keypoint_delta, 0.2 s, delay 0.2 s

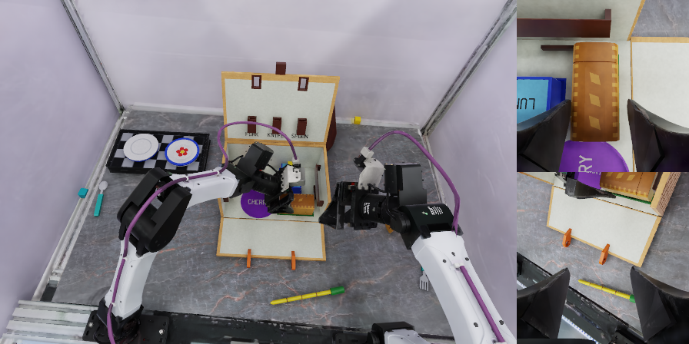R 191 675 325, -51 70 50, 86 45 24, 70. L 109 825 450, 85 53 -3, -3 -1 -100, 61. Camera 884, 1 83 55, 100 -2 0

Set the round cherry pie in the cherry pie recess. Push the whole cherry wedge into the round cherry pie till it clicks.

R500500500496499499504502501 L496479504505492503505491494
